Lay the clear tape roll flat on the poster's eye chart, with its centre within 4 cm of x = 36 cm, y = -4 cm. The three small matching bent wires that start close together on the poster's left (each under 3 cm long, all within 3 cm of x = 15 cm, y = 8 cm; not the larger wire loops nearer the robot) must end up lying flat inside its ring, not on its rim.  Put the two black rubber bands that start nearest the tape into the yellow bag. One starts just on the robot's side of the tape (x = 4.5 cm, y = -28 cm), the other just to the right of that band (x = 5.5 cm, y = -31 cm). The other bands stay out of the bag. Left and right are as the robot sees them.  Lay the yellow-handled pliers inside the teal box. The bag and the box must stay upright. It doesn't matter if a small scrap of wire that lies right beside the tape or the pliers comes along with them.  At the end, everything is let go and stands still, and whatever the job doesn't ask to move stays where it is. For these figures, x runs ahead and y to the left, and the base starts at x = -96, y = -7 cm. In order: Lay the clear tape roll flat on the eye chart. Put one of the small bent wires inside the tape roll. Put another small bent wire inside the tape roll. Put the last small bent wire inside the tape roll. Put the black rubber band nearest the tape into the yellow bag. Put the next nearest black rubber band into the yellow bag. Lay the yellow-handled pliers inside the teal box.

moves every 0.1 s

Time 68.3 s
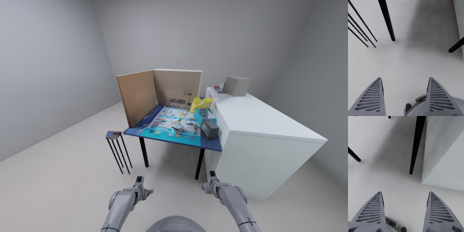C530 R563713353499586552600499503119e554610233 L445719343497589546600502502119e438609228 E500530

L499505490e499499494 B500500503 E498498
L497520463497500500500e498496478
L493537427495500499500e496490458
L490548392492500498500e494483440
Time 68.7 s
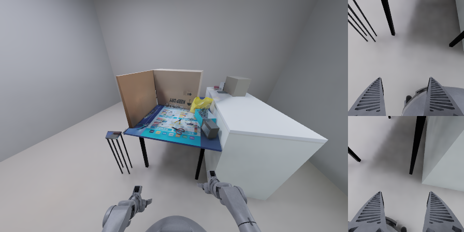C530 R563713353499586552600499503119e554610233 L443728325498590543600501502119e437607218 E500530

L488549365490500499500e493473431
L488540352490500499500e493465428
L487528351490500499500e493459432
L488515363491501499500e494458442
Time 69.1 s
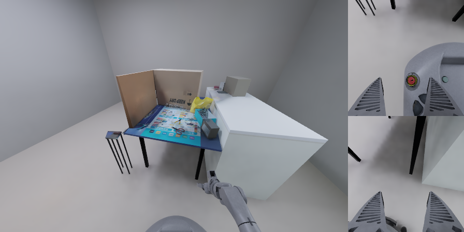C530 R563713353499586552600499503119e554610233 L439742271499595531600500502119e435595193 E500530

L490505390493501500500e495463456
L493500429495500500500e496475473
L497499469e498488489
L498499492
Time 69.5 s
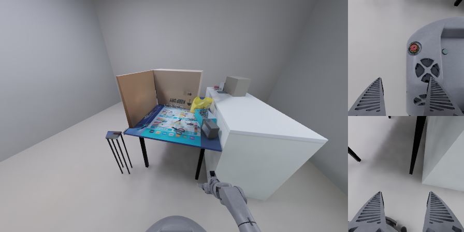C530 R563713353499586552600499503119e554610233 L437743247500597526600500501119e434586183 E500530

hold
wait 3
R498496504e501500501
R493487515503498501500e506501505
R486474530505495502500e512502510
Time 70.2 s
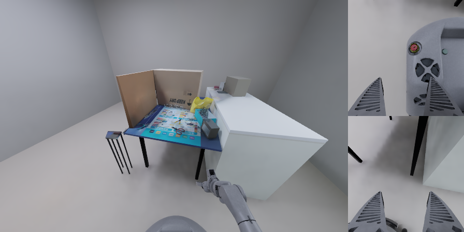C530 R561710356498585553600500505119e556610234 L437743246500597526600500502119e433585183 E500530

R480461544508492502500e519503517
R472450552509490502500e525503522
R467442552509487501500e531501527
R464436550510485500500e536499532
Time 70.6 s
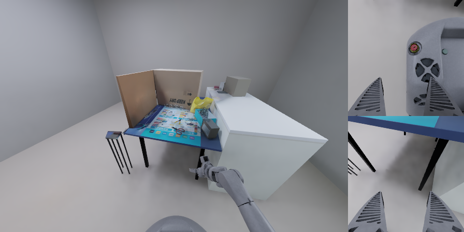C530 R546690375485577561598503521119e566611243 L437743246500597526600500502119e433585183 E500530

R462434542509483499500e540495535
R462437530507482498500e544490538
R466443517505481496500e547485539
R473452503503480494500e549479538
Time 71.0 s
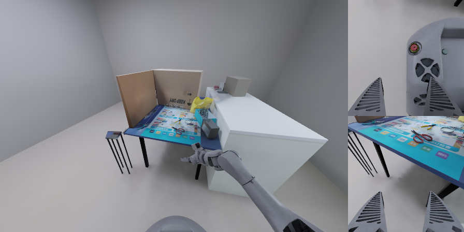C530 R527668383468573560588500547119e583606257 L437743246500597526600500502119e433585183 E500530

R483463489500481491500e550473537
R497474478498482489500e550467534
R513483469496483488500e550462529
R528491462493486487500e548458523
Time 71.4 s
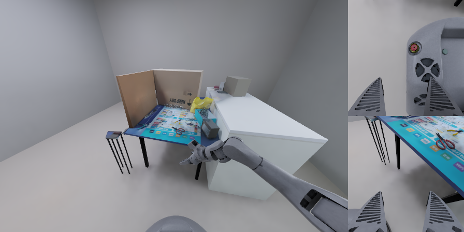C530 R524660369464581546572494569119e602594269 L437743246500597526600500502119e433585183 E500530

R540497456491489486500e544456518
R550498454490492486500e540454512
R556498451489494486500e537454506
R558497452489496487500e532456501
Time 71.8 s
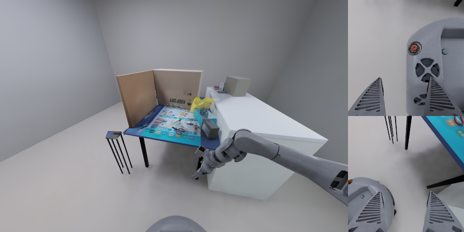C530 R541661347475593527562495578119e617577273 L437743246500597526600500502119e433585183 E500530

R556494454490498489500e528460496
R551492457490500491500e523465492
R543493459491501492500e518470491
R534493467493501494500e514476492
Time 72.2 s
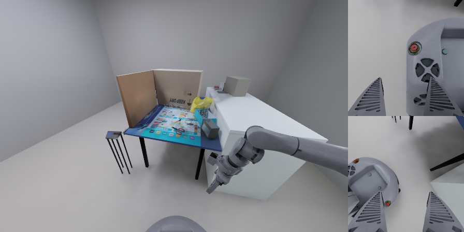C530 R559660328486598513562499579119e626564271 L437743246500597526600500502119e433585183 E500530

R525492476495501496500e510482493
R515495485496501498500e505490495
R507498493e502496498
R502500496
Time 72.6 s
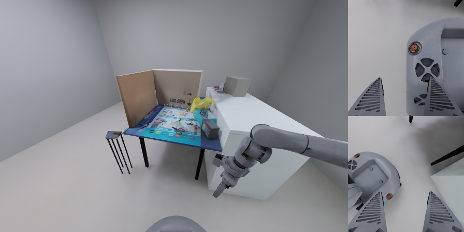C530 R565658324488599509563500578119e628560269 L437743246500597526600500502119e433585183 E500530

R500500497
R500500497
R500501497
R500501497
R500500498
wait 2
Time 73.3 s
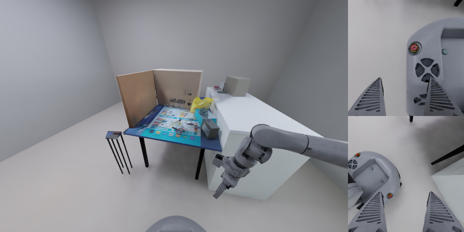C530 R565658323488599508562501578119e628560269 L437743246500597526600500502119e433585183 E500530

B505500500
B510500501
B515500501
B519501502
B521501502
B522501502
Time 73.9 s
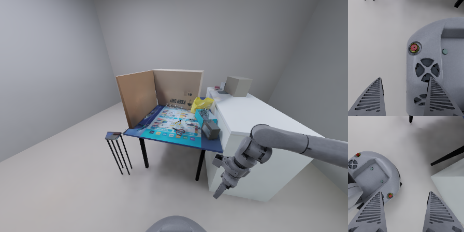C529 R562656326488599508563501578119e625558272 L434741250500597526600500501119e430583187 E500530

B522501502
B522501502
B522502502
B522502501
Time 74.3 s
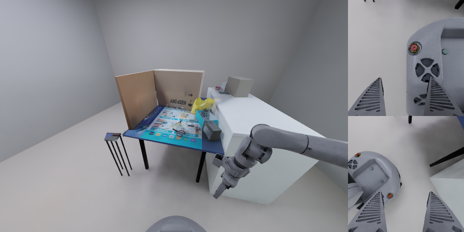C529 R562659323489599508563501578119e625561268 L433744247500597526600500501119e430586183 E500530

B522502501
B522502502
B521502502
B521502502
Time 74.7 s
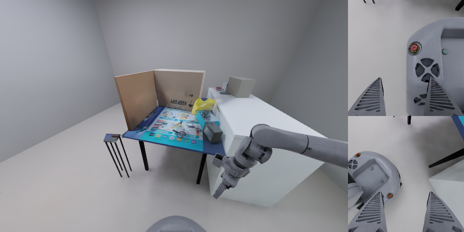C529 R569652321489599509564501577119e631554266 L439737248500597526600500499119e434580184 E500530

B521502502
B522502502
B522502502
B522502502
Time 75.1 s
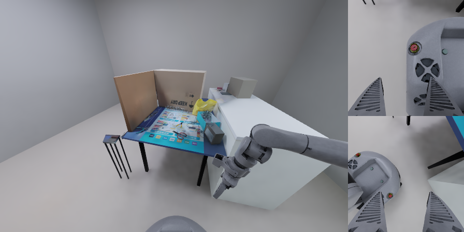C530 R565656323488599508563501578119e629558269 L437741247500597526600500501119e433584184 E500530

B522502502
B522503501
B522503501
B522503502
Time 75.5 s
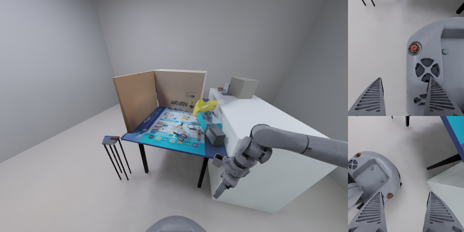C529 R565656323489599508563501578119e628558269 L437741247500597526600500501119e433584184 E500530

B522502502
B522502502
B522502502
B522502502
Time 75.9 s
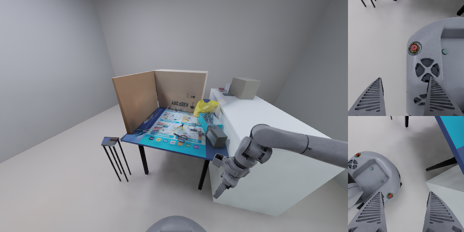C529 R568660321489599508563501578119e631562266 L439745245500597526600500501119e436587181 E500530

B522502502
B521502502
B521502501
B521502501
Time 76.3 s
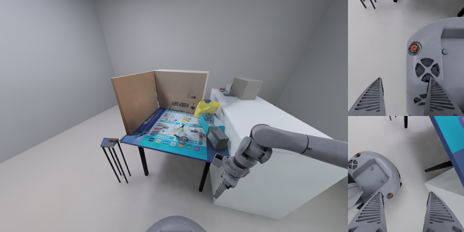C530 R566660324488599508562501578119e630561270 L439744246500597526600500502119e436587183 E500530

B522502502
B522503502
B522503502
B522503502
